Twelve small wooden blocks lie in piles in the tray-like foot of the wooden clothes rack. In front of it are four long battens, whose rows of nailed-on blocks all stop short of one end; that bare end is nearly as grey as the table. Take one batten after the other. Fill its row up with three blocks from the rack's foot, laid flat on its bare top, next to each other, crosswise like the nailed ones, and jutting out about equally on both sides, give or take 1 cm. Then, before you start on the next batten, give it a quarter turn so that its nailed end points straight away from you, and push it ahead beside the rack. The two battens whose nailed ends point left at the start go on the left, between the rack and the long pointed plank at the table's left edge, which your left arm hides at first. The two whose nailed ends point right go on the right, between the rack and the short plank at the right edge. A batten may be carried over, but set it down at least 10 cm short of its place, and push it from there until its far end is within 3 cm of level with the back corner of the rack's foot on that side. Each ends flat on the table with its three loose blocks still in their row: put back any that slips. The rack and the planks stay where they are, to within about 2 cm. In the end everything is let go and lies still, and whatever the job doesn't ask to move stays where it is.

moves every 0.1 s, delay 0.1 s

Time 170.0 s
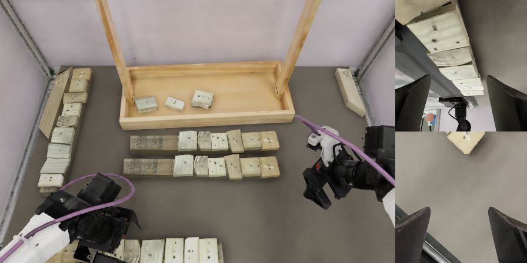C559 R571678322456580541572504569080 L455697286516599500525496597080

R521479535510512504500
R517479532510510503500
R513480529510508503500
R510480526510507503500
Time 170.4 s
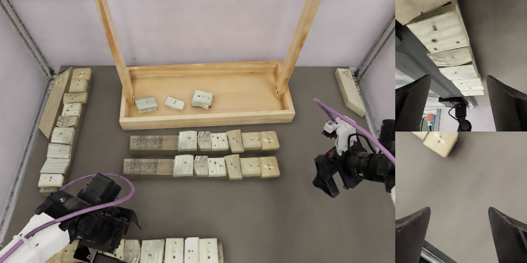C559 R579676328460578549580504559080 L455697286516599500525496597080

R509480524509506503500
R508481523509506502500
R508481523509505502500
R507482522509505502500
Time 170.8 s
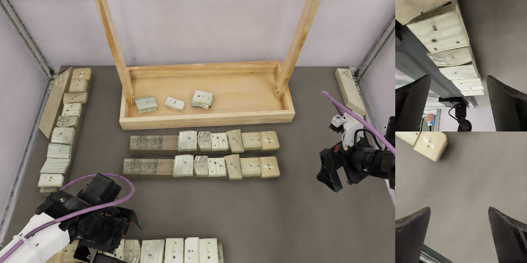C559 R581676331462577552583504555080 L455697286516599500525496597080

R508482521509505501500
R508482521509504501500
R505481519508503501500
R504482518508502501500
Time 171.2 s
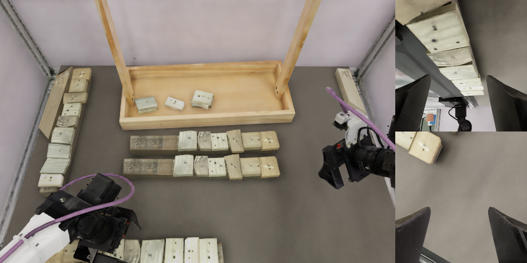C559 R583675332464576554585504552080 L455697286516599500525496597080

R502483516508501501500
R502484515508501501500
R501484515508501501500
R501484515508501501500
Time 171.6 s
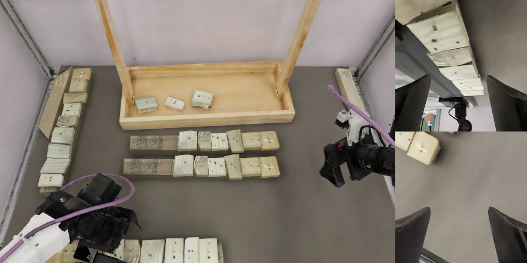C559 R584675333464576555586504551080 L455697286516599500525496597080

R500485513507501500500
R500488510505500500500
R500494505
R499498501
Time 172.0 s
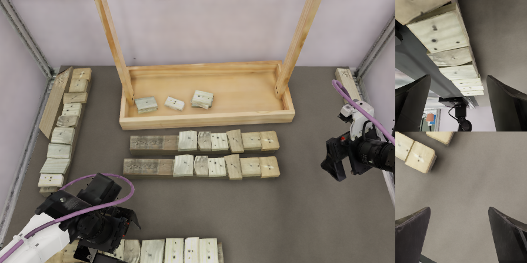C559 R584671336465572559586501551080 L455697286516599500525496597080

hold
R499502498
R499502498
R500502498
R500502498
R500502498
R500502498
R500502498
R500502498
R500502498
R500502498
R500502498
R500502498
R500501499
R500501499
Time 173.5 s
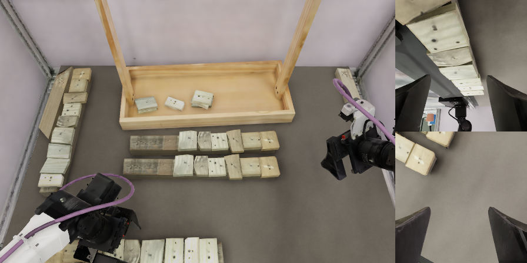C559 R584671337464572560586500551080 L455697286516599500525496597080

hold
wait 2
L500503497500495500500
L501505495500491500500
L504513494499487500500
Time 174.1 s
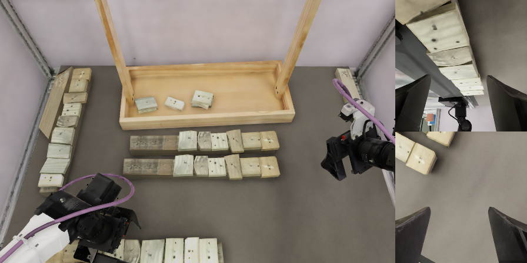C559 R584671336464572559586501551080 L456697286517598501523495597080

L506522492498484501500
L504521495497486501500
L501520499499489501500
L498518503501492500500
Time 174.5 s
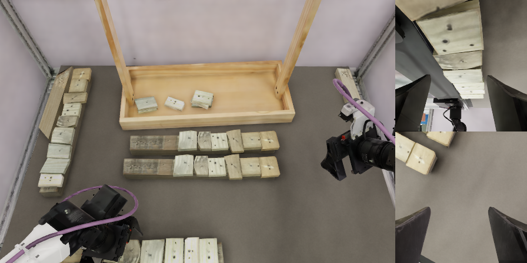C559 R584671336464572559586501551080 L458701283517599500515497599080

L496520501501494501500
L495519499500496501500
L496516500500496501500
L496512501501497501500
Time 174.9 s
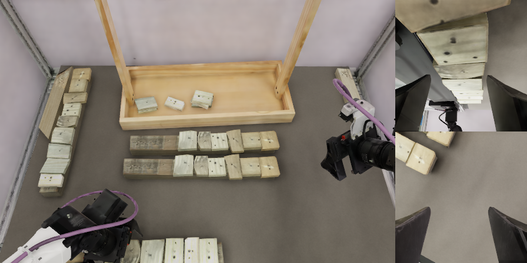C559 R584671336464572559586501551080 L457704282517599501512497599080

L497512501500495501500
L496513501500493501500
L496516501500491501500
L496514500500492501500
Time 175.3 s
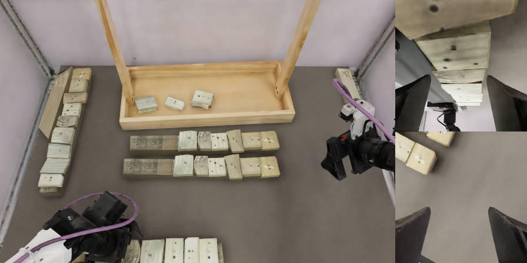C559 R584671336464572559586501551080 L457707282517598501510497599080

L497510501500494501500
L498507502500495501500
L498506501500496501500
L497506500500496502500
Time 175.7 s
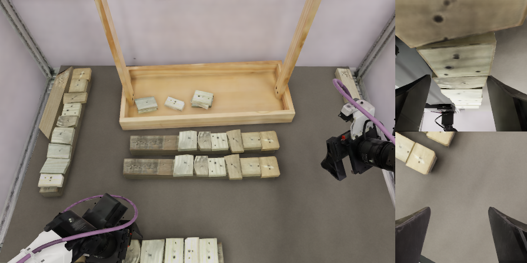C559 R584671336464572559586501551080 L457708282518598502508496600080

L497506500500496502500
L497506499500496502500
L497504500500497502500
L498502500
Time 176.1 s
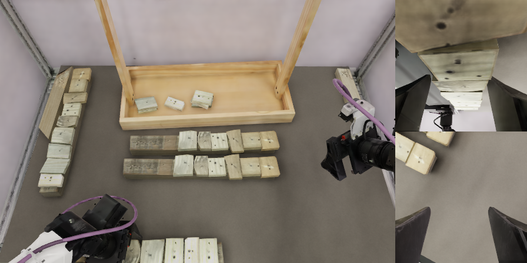C559 R584671336464572559586501551080 L457709282517598502507497600080

L499501500
hold
hold
hold
L499500500500499500460
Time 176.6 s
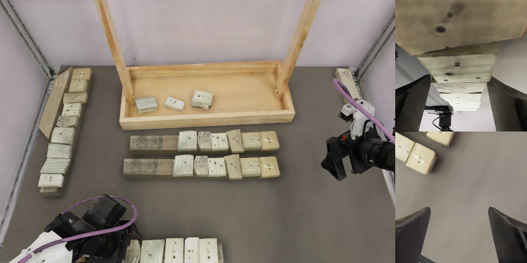C559 R584671336464572559586501551080 L456709282517599502506496600080

L500500500500499500460
L500500500500499500460
L500501497499500500460
L500500497499500500460
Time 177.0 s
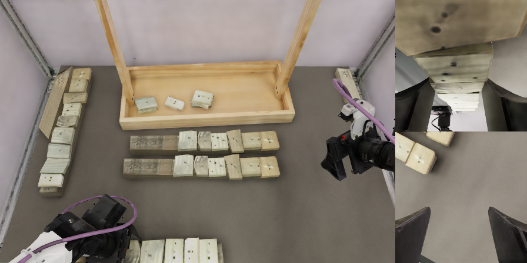C559 R584671336464572559586501551080 L456709283517598503506496600062

L499501497499500500460
L500495499500502500490
L501489500502505499490
L503477504502505499490
L506464508502505498490
L508449512503504498490
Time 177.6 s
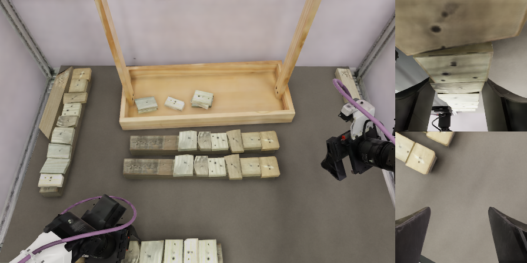C559 R584671336464572559586501551080 L455709282516599502506497600062

L510439514504504497490
L508439507503506496490
L501444495500507497490
L499449499499511498490
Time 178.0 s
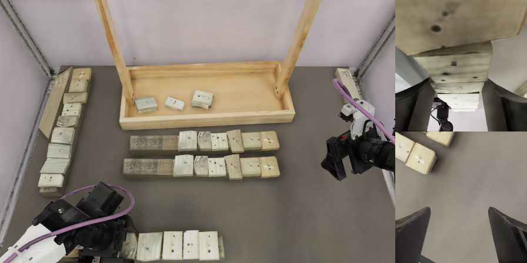C559 R584671336464572559586501551080 L456696285514599503505496600062

L499449508499514498490
L503457526501519497490
L508467541503522495490
L509479536504521494490
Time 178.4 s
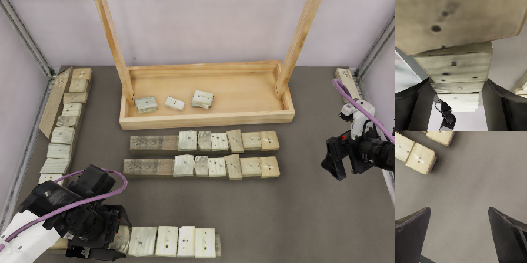C559 R584671336464572559586501551080 L454685288511599498510500599062

L508483537505524493490
L508480542508526491490
L508478539507524492490
L506480543507526492490
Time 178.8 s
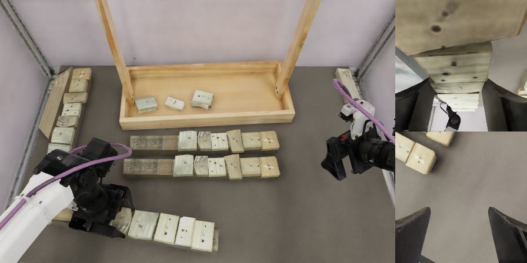C559 R584671336464572559586501551080 L453684301510599493526504596062

L504482543506528492490
L503481535506525492490
L499482537506527493490
L496482535505529493490
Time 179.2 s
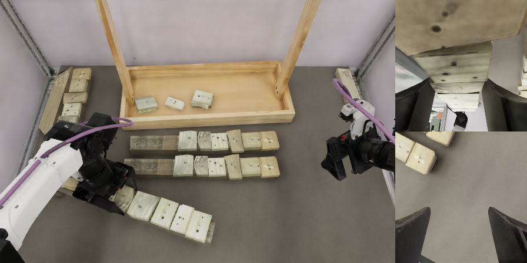C559 R584671336464572559586501551080 L453684311511599492540503591062

L491482538504532494490
L488485540504534494490
L484487533504535495490
L481487526503536495490
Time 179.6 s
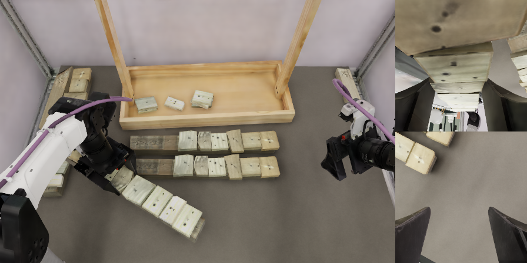C559 R584671336464572559586501551080 L450684325512599491559501581062

L477487520502536496490
L474488518502536496490
L471490514502536497490
L469491511502536497490
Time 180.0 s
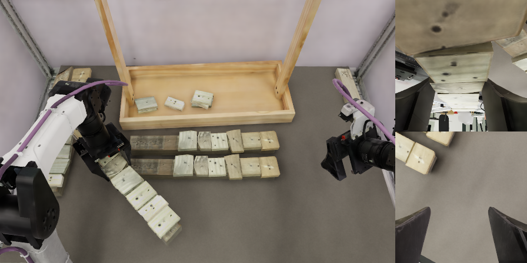C559 R584671336464572559586501551080 L443686333511599488578499562062

L468490508501536497490
L467489507501536497490
L465488505501536498490
L464488502501536498490
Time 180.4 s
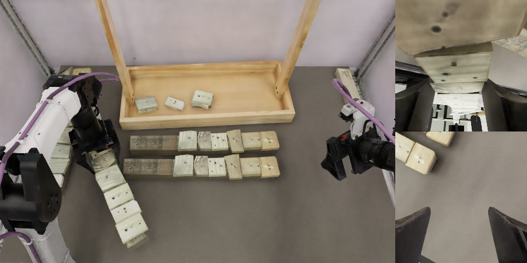C559 R584671336464572559586501551080 L433689338508599485593498537062

L462488502501536498490
L461489504501536498490
L468493511501530499490
L476496516501525499490
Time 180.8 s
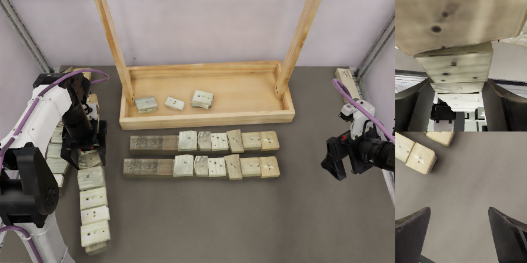C559 R584671336464572559586501551080 L424690340506598484599497515062

L486495515501518499490
L492494514501514499490
L494492513502511499490
L495490514502509500490
